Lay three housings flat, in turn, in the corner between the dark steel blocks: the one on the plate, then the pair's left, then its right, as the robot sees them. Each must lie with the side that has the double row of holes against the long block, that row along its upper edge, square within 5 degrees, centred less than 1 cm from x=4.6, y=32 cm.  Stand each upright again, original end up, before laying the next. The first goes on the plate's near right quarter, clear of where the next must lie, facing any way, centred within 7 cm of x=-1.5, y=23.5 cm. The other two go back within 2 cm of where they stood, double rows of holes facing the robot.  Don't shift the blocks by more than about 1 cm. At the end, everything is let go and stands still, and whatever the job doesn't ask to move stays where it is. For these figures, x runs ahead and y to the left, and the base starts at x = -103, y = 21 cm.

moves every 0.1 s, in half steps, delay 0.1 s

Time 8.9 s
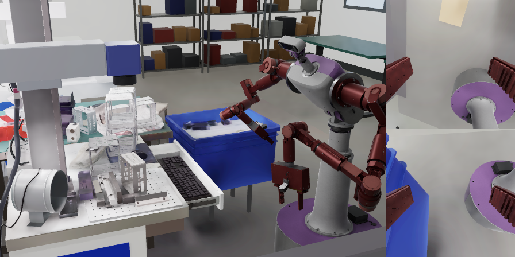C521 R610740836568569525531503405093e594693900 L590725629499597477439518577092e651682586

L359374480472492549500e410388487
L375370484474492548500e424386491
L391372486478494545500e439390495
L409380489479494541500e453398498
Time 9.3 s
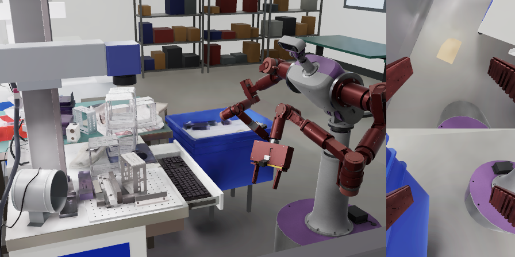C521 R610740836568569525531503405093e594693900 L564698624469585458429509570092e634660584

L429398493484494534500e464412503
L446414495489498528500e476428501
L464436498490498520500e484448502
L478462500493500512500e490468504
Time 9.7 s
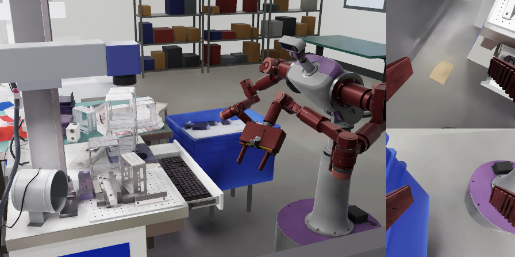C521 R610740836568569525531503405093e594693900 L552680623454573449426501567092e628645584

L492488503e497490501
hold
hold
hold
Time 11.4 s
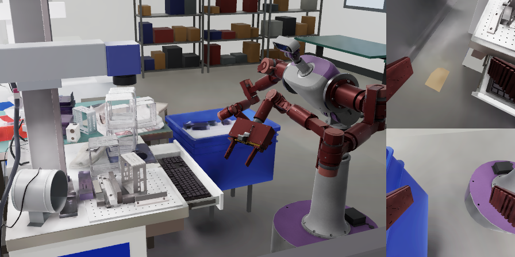C521 R607740834569569522527503404093e593693898 L539678623450571450429500570092e614642581

B520508488
B520508488
B520508488
B519508488
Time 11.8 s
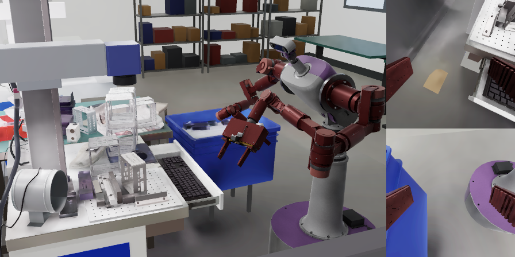C521 R605740832570569521525503403093e593693897 L532678623449571451430500572092e606642579

B519508488
B519507488
B519507488
B519507488
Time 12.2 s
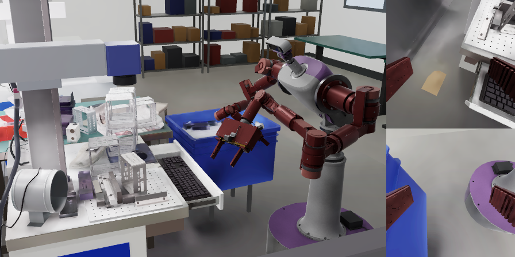C521 R603740830570569519523503403093e592693895 L526678623448571452432500573092e598642578

B519508488
B519508488
B519508488
B520508488
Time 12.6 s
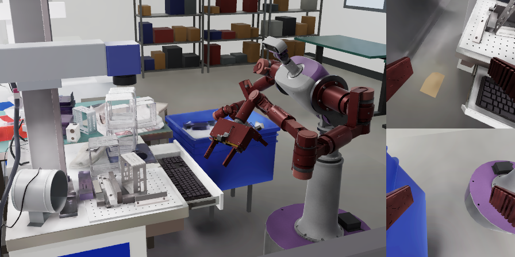C521 R601740829571569517521503402093e592693894 L519678623447571453434500575092e591642576

B520508488
B519508488
B519508488
B519507488
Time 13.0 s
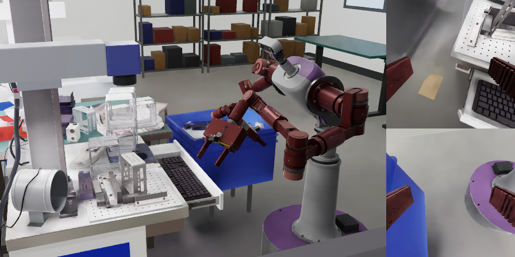C521 R599740827571569516519503402093e591693893 L512678624446571454435500576092e583642575

B519507488
B519507488
B519508488
B519508488
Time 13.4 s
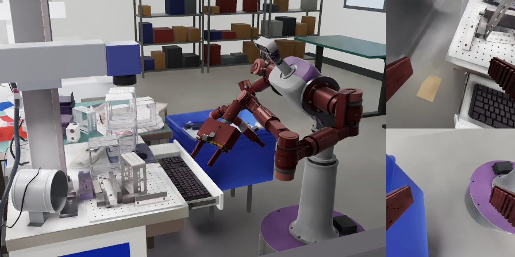C521 R597740826571569514516503401093e590693892 L505678624445571456437500578092e575642574

B519508488
B519508488
B519508488
B519508488
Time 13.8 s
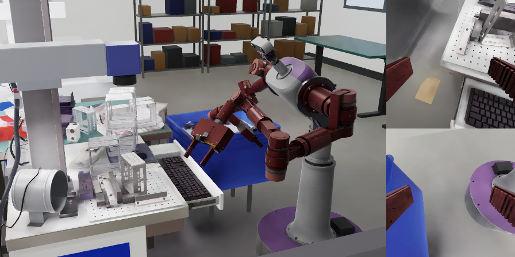C521 R595740824572569513514503401093e590693890 L499678625444571457439500579092e567642573

B519508488
B520508488
B520508488
B520508488
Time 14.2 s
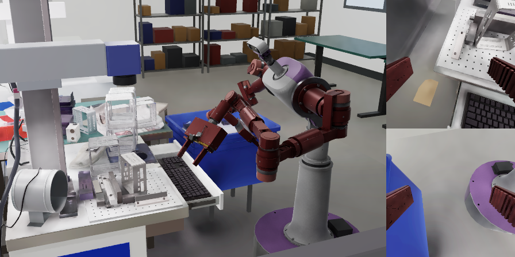C521 R593740823572569511512503401093e589693889 L492678626443571458441500581092e559642573

B519508488
B519508488
B519508488
B519508488
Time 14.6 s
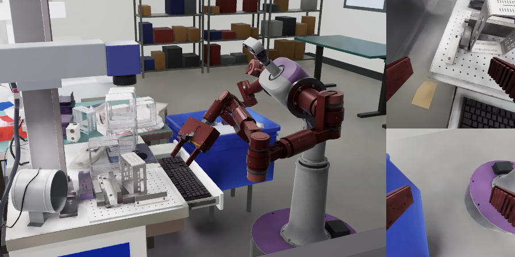C521 R590740822572569509510503401093e588693888 L485678627442571459443500582092e551642572

B519508488
B519508488
B519508488
B519508488
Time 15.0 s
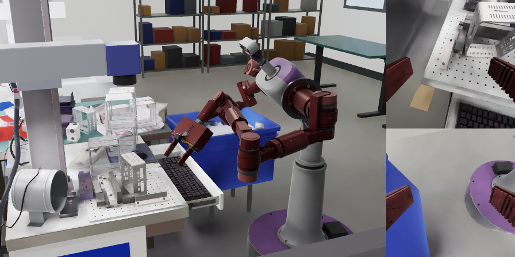C521 R588740820572569508508503400093e587693886 L479678628441571461445500583092e543642572

B519508488
B519508488
B519508488
B519508488
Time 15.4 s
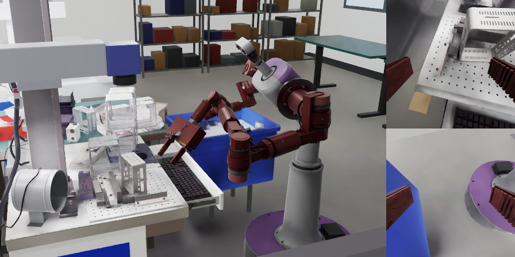C521 R586740819572569506505503400093e586693885 L472678629440571462446500584092e536642571

B519508488
B519508488
B519508488
B514506491
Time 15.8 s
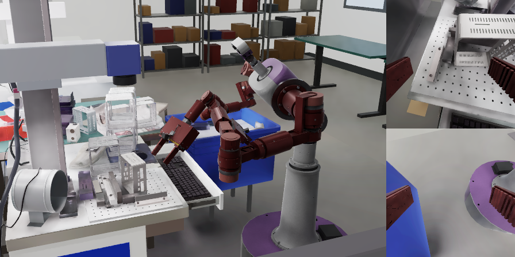C521 R583740818573569505503503400093e586693884 L465678630440571463448500586092e528642571

B510504495
B505503497
hold
hold
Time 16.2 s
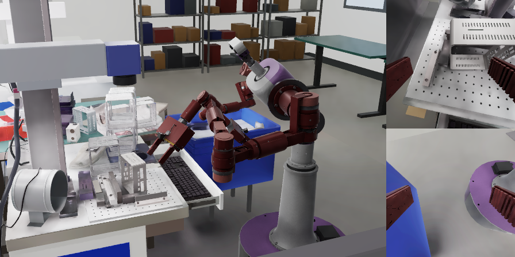C521 R582740817573569504502503400093e585693883 L463678631439571464449500586092e525642571

hold
hold
L487520487502500500460
L472542475502500498460
L466548473500500498470
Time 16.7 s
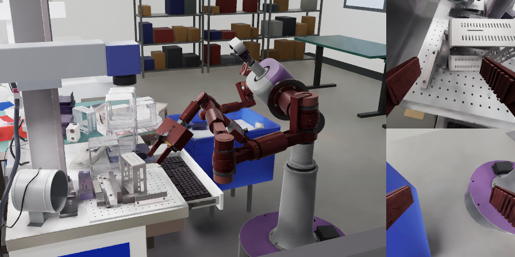C521 R582740817573569504502503400093e585693883 L460682629439571465449499586057e526644570

L462550475500500500485
L464546477500500500494e515536491
L470540479e512536495
L477532484
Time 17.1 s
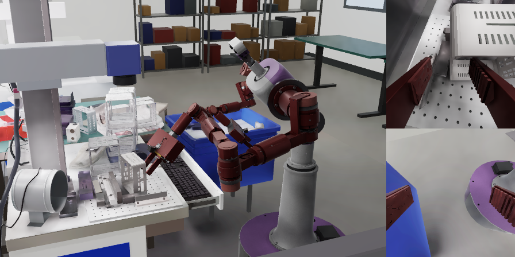C521 R582740817573569504502503400093e585693883 L452691624439571465450499586044e528649567

L481524486
L490512495500500500460
L498504498500500500460
L500500500500500500479
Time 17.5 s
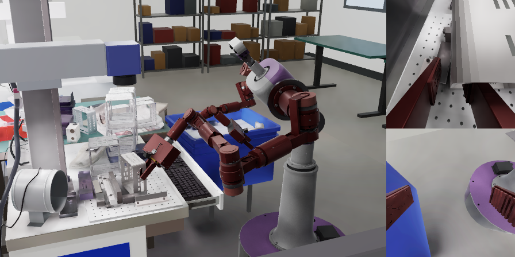C521 R582740817573569504502503400093e585693883 L449694623439571465449499586003e530651566

hold
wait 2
L500490500
L500480500
L500476500
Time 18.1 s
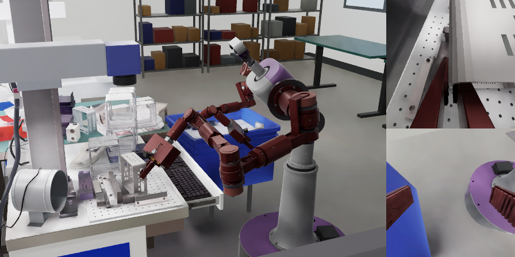C521 R582740817573569504502503400093e585693883 L450693623440572465449500586003e529650566

L500470502
L500482502e497506506
L500496502e500512504
hold
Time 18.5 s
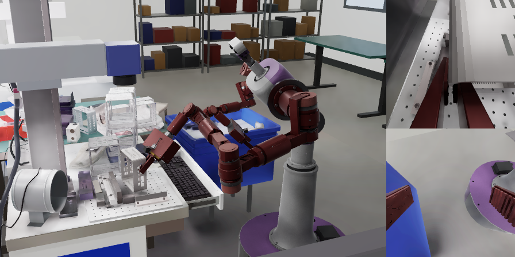C521 R582740817573569504502503400093e585693883 L450690623440572465450500586003e529650567

hold
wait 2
L503486506512492495498
L509472515525482490498
L512480521537474487498
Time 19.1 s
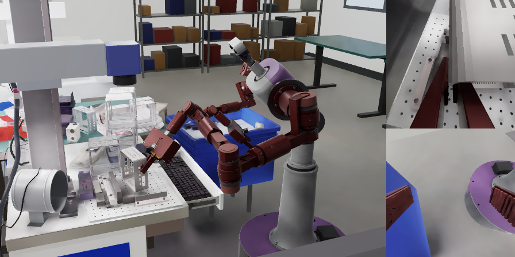C521 R582740817573569504502503400093e585693883 L451687624445577468444494582003e528650568

L514498525544470484498
L516508527546470482498
L516510527548470482498
L516510525548468482498
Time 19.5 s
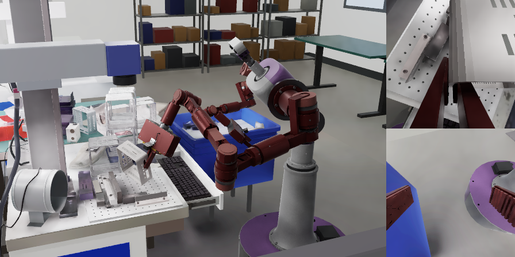C521 R582740817573569504502503400093e585693883 L454687630460591486425477562003e528652569

L514510525548468482498
L514510523548468482498
L514508519548468482498
L514508519546468482498
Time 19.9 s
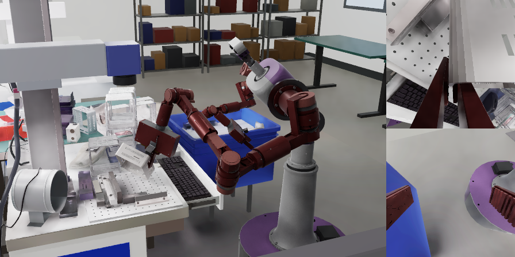C521 R582740817573569504502503400093e585693883 L457689635473596512410471531003e531659568

L514508523546470482498
L514506525548468484498
L512506521548468484498
L510510521548470482498
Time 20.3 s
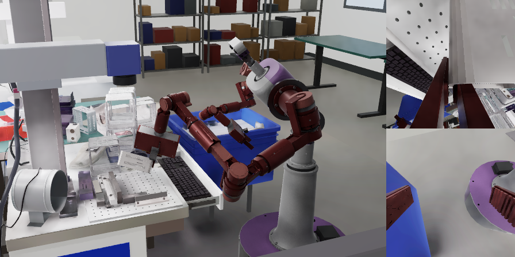C521 R582740817573569504502503400093e585693883 L460689640479590539403477499003e538668564

L508512521548468482498
L503528514544470484498
L497542508540474483498
L490550497529482488498
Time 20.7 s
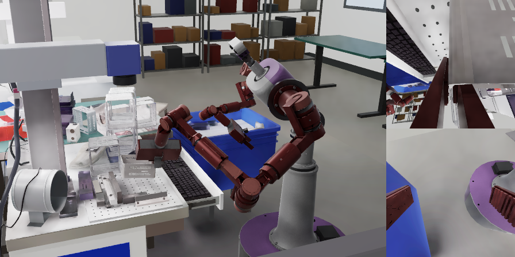C521 R582740817573569504502503400093e585693883 L460695644478576562404496471003e547678562

L489556491519488492498
L494534496508494497498
L498510500
hold
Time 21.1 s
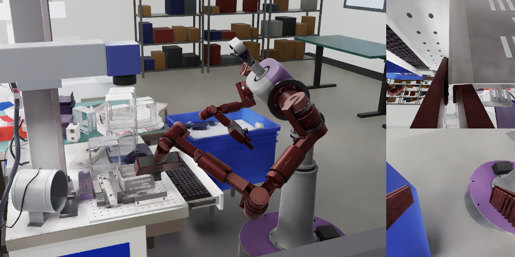C521 R582740817573569504502503400093e585693883 L459702643476571567406501465003e553684561

hold
hold
L495506492
L491512483
L491518483
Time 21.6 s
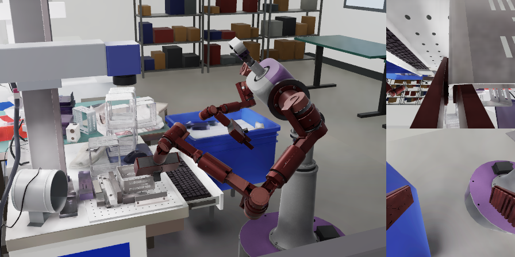C521 R582740817573569504502503400093e585693883 L458703641476571566406501466003e553684561

L491518485
L495516490
L496512496
L498508498
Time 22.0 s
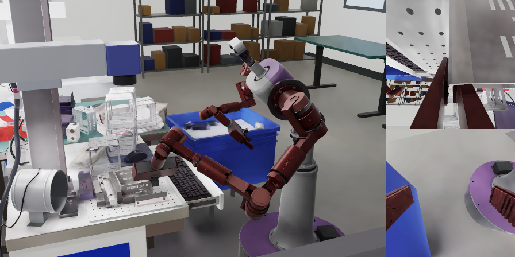C521 R582740817573569504502503400093e585693883 L456706639476571566406501466003e554685561

hold
L500500500500500500535
L500500500500500500535
L500500500500500500517
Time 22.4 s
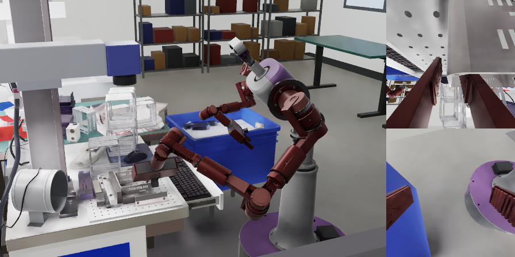C521 R582740817573569504502503400093e585693883 L456706639476571567406501466037e554685561

L500500500
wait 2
L507484489
L512468477
L513458465
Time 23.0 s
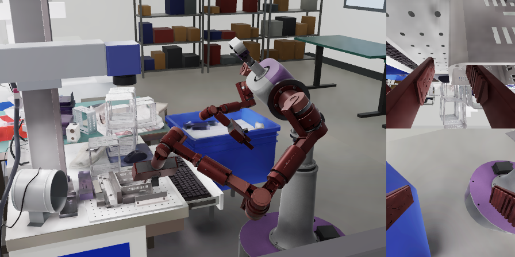C521 R582740817573569504502503400093e585693883 L457703636476571567406500466037e554684560

L513458461
L506476478
L501492494
hold
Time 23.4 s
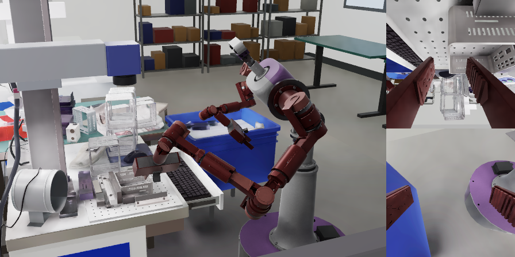C521 R582740817573569504502503400093e585693883 L459697631475570567406500466037e555682557

hold
L497518514
L494536526
L493540530500500498500
L492536527
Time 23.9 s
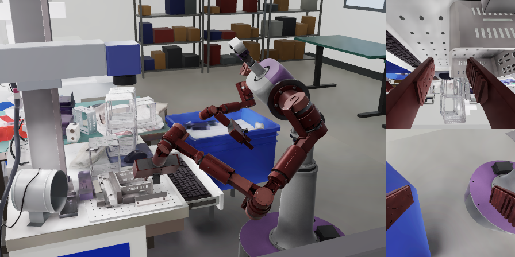C521 R582740817573569504502503400093e585693883 L458702635476571567406500466037e555683559

L492528521
L494520518
L497510510500500500463
L500504504500500500463
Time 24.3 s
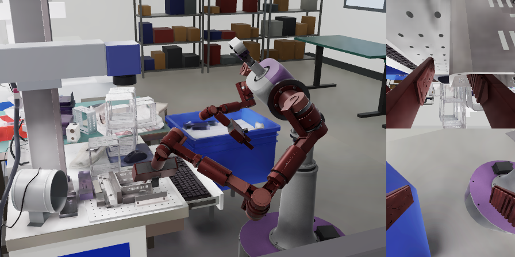C521 R582740817573569504502503400093e585693883 L457707639476571567406501466015e554685561

L500500500500500500485
hold
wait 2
L504488504
L505474508
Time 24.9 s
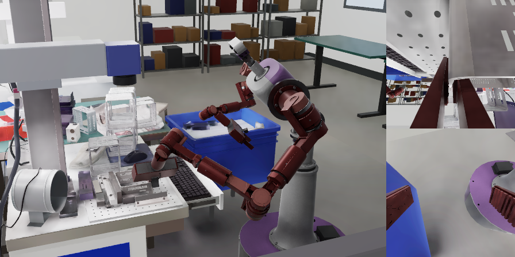C521 R582740817573569504502503400093e585693883 L457706639476571567406501465003e554685561

L509468509
L509464511
L505478506
L502494502
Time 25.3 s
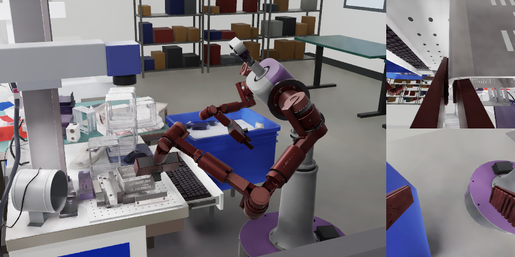C521 R582740817573569504502503400093e585693883 L459701641477571567406502465003e553684561

hold
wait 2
L505478516495514514498
L509454533490530527498
L501450538484548545498
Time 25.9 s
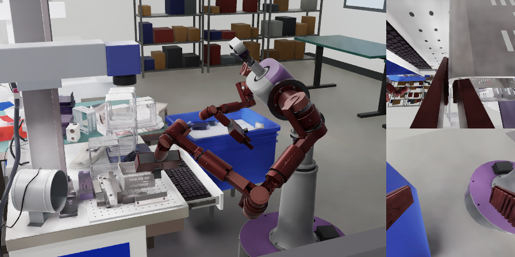C521 R582740817573569504502503400093e585693883 L460696644477571566403491476003e551682562

L491456537481560557498
L479468532479564560498
L471476530477566562498
L470482527479564560498
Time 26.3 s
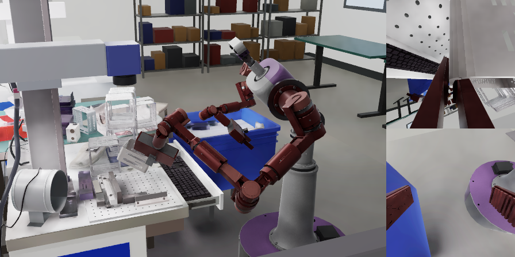C521 R582740817573569504502503400093e585693883 L456689651477571566418449527003e544679565

L467480529479566562498
L467482529479566562498
L468484527479566562498
L467484529479566562498
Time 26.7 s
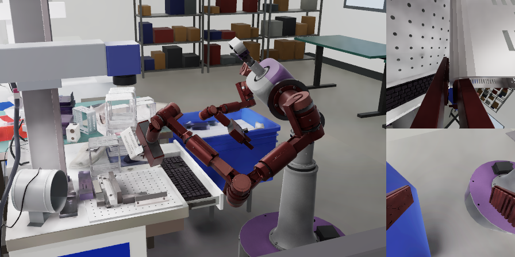C521 R582740817573569504502503400093e585693883 L449686657477571566475430567003e537675570

L467484529479564562498
L468488527477564562498
L468488527477566562498
L467490529479566560498
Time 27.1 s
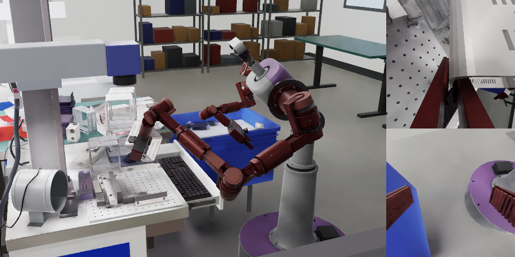C521 R582740817573569504502503400093e585693883 L442684662476571566545448573003e531672575

L467492529479566560498
L470506527479562558498
L472522524481556553498
L480538518487540537498
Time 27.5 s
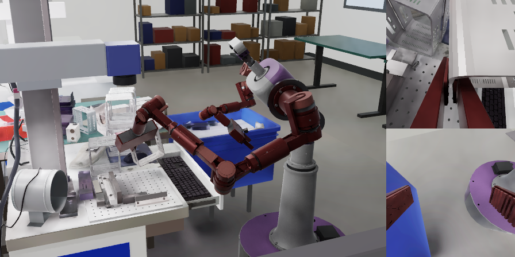C521 R582740817573569504502503400093e585693883 L435685668477571566589488544003e527670580

L489550515492526523498
L496530506497512512498
L500510502
hold
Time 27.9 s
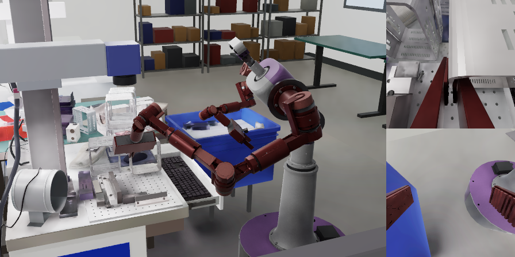C521 R582740817573569504502503400093e585693883 L433691670477571567594499534003e527672582

hold
hold
L502504500
L502510498498498498498
L502512498
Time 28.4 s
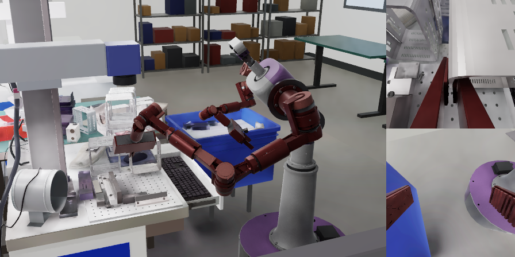C521 R582740817573569504502503400093e585693883 L433692670477571566594499534003e527672582

L502512498
L502506500
hold
L500500500500500500535
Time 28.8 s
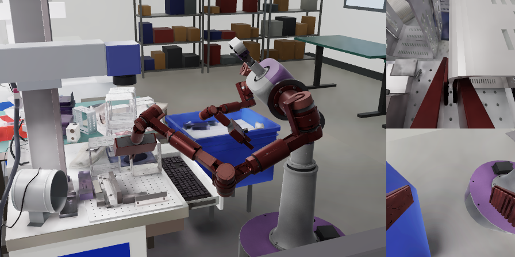C521 R582740817573569504502503400093e585693883 L434694670477572566594499534003e528673582

L500500500500500500535
L500500500500500500517
hold
hold
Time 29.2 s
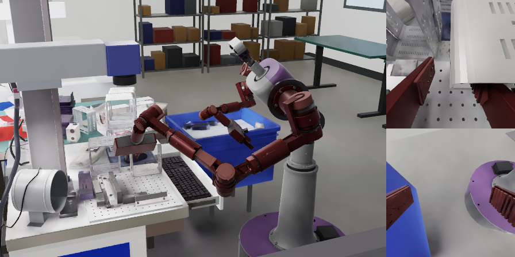C521 R582740817573569504502503400093e585693883 L434693670477572566594499534037e528672581

hold
L506482482
L513462465
L514452455
L516448449
L519460445
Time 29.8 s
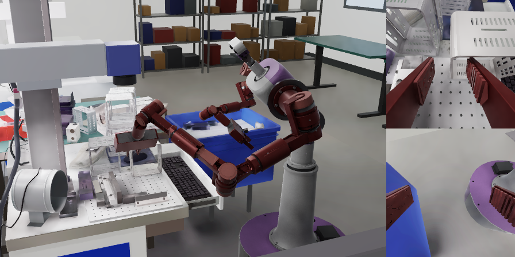C521 R583740817573569504502503400093e585693883 L437684661477571566594498534037e529670577

L521476442
L511490467
L503498492
hold
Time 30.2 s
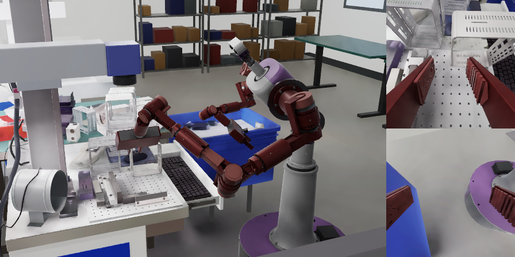C521 R582740817573569504502503400093e585693883 L439680653476571566594499535037e531669572

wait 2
B506500500
B511499500
B516498500
B519497500
B520496500
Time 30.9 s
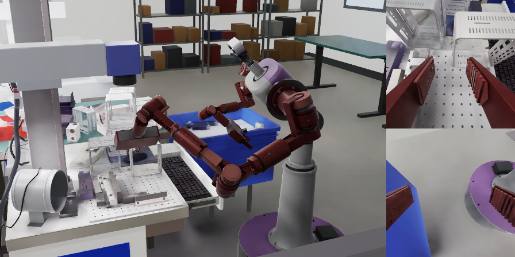C521 R580740817573569504502503400093e583693883 L437680653476571566594499535037e529669572

B520495500
B520495500
B520495500
B520495500
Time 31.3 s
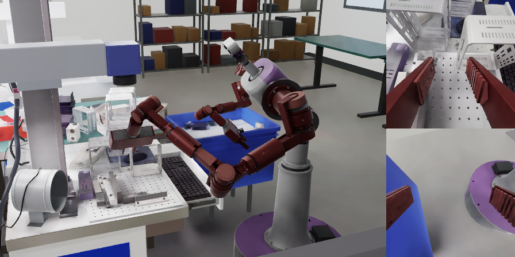C521 R575740818573569504502503400093e578693884 L432680654476571566594499535037e524669572

B520496500
B520496500
B520496500
B520495500
